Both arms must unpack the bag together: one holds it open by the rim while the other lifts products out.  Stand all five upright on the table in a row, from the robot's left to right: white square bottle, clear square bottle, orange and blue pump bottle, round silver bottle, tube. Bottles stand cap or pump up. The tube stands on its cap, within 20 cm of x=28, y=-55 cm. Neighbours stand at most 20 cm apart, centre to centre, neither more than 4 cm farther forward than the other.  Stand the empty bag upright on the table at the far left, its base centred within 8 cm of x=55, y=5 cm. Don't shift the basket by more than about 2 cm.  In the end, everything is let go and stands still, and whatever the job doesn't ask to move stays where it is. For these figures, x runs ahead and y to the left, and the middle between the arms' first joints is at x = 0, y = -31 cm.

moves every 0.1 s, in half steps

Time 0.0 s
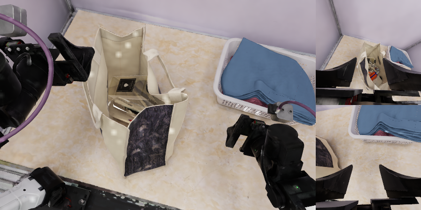C562 R562663315505556583597516482087 L455601335521514597593468485087

R493490504500498500500 L500504498496502501488
R483480506500494498500 L500508498492502502488
R461450516497486497500 L499512496486504501491
R439418530499478496500 L499514494482506502500
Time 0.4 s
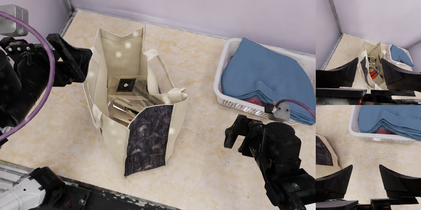C562 R559662315503559581598515485087 L455603335521517596594469485076

R416378544501472496500 L500524492473508501500
R406366544500470492500 L501534487465512501500
R401368540495470489500 L502542483456514499500
R404376535493472487500 L503550481450514496500
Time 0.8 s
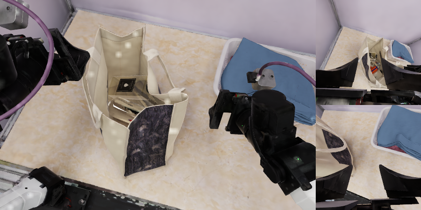C562 R542641324489558581599515502087 L453605335522532592594468488076

R413382530490476486500 L508554475444514491500
R417386529490478484500 L509558471441514488500
R420390526491480482500 L511560470440512484500
R423396522491480482500 L514560472442510482500
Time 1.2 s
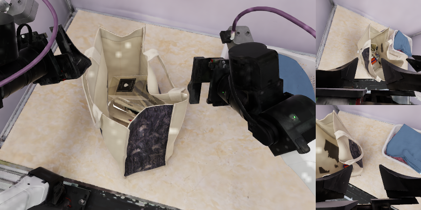C562 R526621332481560578598511516087 L453613335526555580593463496076

R414430520489488482500 L519558479446508483500
R404460518488494485500 L520550482454508483500
R391518517486506487500 L523544492466508486500
R383560517487516489500 L522540498474506488500
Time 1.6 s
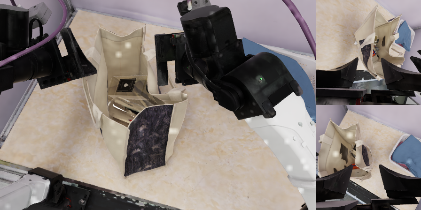C562 R507615337478564574597506523087 L454621335530570565591458503076

R398586522487526491500 L524538504482506492500
R411582531494532493500 L523540509484506496500
R448568540497530495500 L520542514485506498500
R478558543499528494500 L521540517487506497500
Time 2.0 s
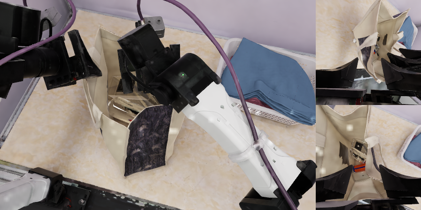C562 R491633340489571569599501515087 L456626336532575559591458505076

R502546541499522494500 L519534518491504498500
R508542539499518494500 L518528516493504498500
R509534535500516494500 L517522512495504497500
R511530534500514494500 L517520510497504497500
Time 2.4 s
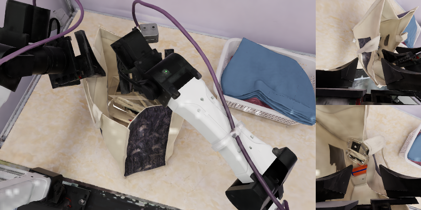C562 R490643344495574567599497511087 L457630338532577556591459506076

R509518527501512496500 L514518507
R509506520503510497500 L514516505497504497500
R510494516504510499500 L514512505
R509486512506510500500 L513508503
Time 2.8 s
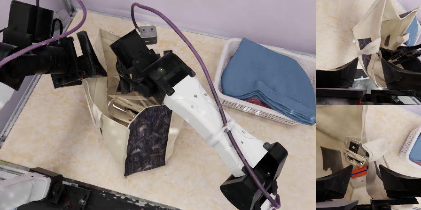C562 R490646346497575566599496510087 L458631339532577555591459506076

R509486512506510500500 L511508501
R509488510506508500500 L511506501
R509488510506508500500 L511506501
R509488510506508500500 L508506500
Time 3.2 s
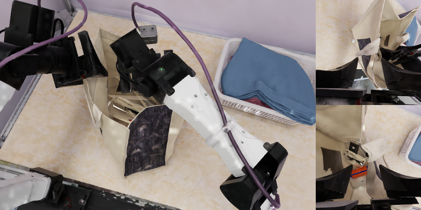C562 R491646347498575566600495509087 L459632339533577555591458505076

R509488510506508500500 L506506500
R506490507504506501500 L504502499
R501490506
R499492504
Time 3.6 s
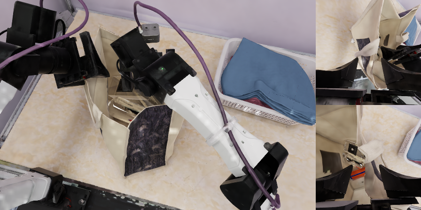C562 R492645348500574568600495505087 L459632339534577554590457504076

R499494502
R500504498
R500508498
R500508498
R500506498
R500506498
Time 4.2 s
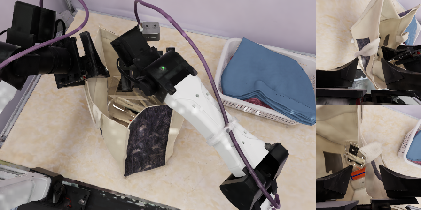C562 R491644348500573568600496505087 L459632339534577554590457505076

R500506498
hold
hold
hold
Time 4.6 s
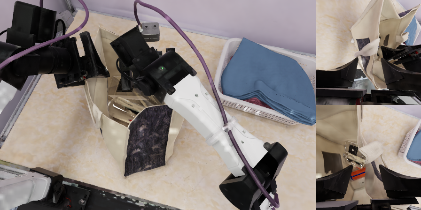C562 R491645348500573568600496505087 L459632339534577554590457505076

R500500498500500500460 L498500500500500500460
R501500498500500500460 L498500500500500500460
R501500498500500500460 L498500500500500500460
R501500498500500500460 L498500500500500500463
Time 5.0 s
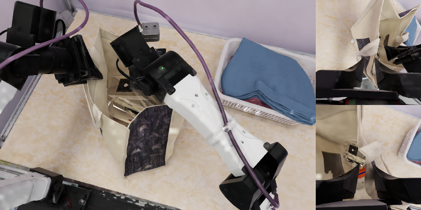C562 R491645348500573568600495505036 L459632339534577554590457505024

R500500498500500500460 L500500500500500500468
R500500498500500500472 L500500500500500500486
R487510491495494503486 L500500500500500502492
R471514485491490506492 L498500500500500502493
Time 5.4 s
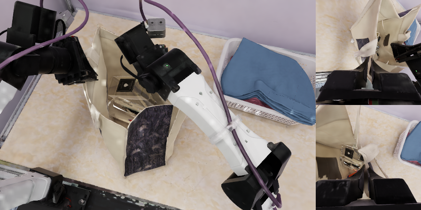C562 R496643350506571570600492500007 L460632339534577554590457504008

R471514485491490506493 L498500500500498502493
R473514484491492506494
R473514484493492506494
R474514486493492506494
R476514486493492506494
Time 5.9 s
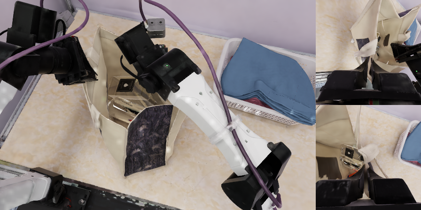C562 R496643350505571570600492501007 L460632339534577554590457504008

R476514486493492506494
R476514486493492506494
R476514486493492506494
R476514486493492506494
R481514482491490506494 L499500488498498499494
R488514476490486509494 L500500475496494499494
R500514469488478511494 L500502452494490500494
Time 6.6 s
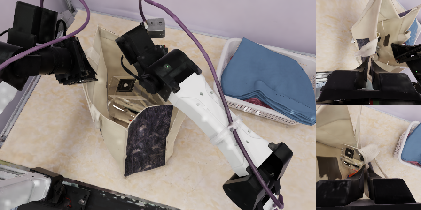C562 R496642350503570571600493502007 L460632339532577555591458505007

R511514462485474512494 L499502430491486498494
R521514453482468511494 L500506409486484495494
R530512449482464509494 L503506396484484494494
R540512447485462506494 L506508393480486493494
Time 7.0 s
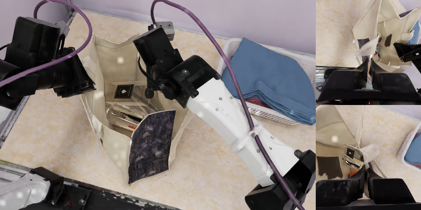C562 R498643346489572568599503513006 L459632331526578558591460513007

R547510449486460503494 L508510393477488491494
R549508450488460503494 L508512395477488489494
R550506452490458501494 L511514396477486489494
R549504450492456502494 L510516394475488490494
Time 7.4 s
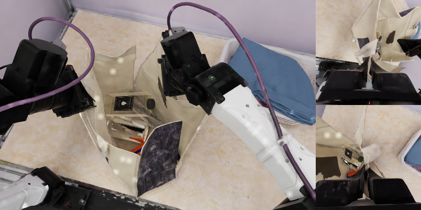C562 R505644342476574563596510525006 L461632318524579556589460519007

R549500450494456501494 L510520394475488490494
R548496453496456501494 L507522397473486490494
R544494452496456501494 L506526400471484493494
R541492448496456499494 L507528397469488491494
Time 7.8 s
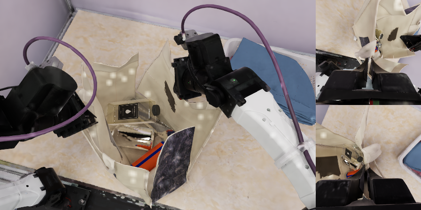C562 R511644340465573559592515536006 L462632308522580556587458525007

R538490447496458499494 L508528401469490491494
R530492447497464497494 L502526417472494495494
R527492450497468497494 L498524435474496496494
R521492453497474495494 L495522456479496499494
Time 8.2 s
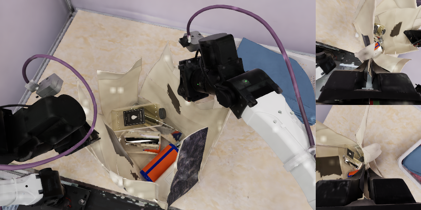C562 R513644338458572555588517544006 L464634299524581553584456530007

R518494456497478495494 L493518465482498501494
R518494456497480495494 L493518471484502502494
R518494456497482495494 L493518473484502502494
R518494456496482493494 L494516475484504502494
